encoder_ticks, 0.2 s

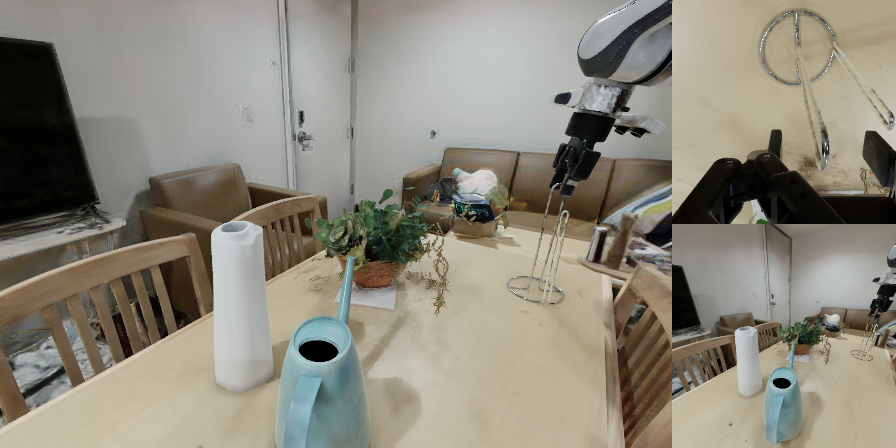R joints -32 32 0 -88 12 123 -79, 625 -347 267, 14 10 -99, -62 79 0, 59. Camera 353 495 458, 75 -56 -35, -60 -80 0
1685,2414,2048,1045,2179,3450,1155,59

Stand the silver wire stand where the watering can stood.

1685,2393,2047,1048,2177,3427,1160,66
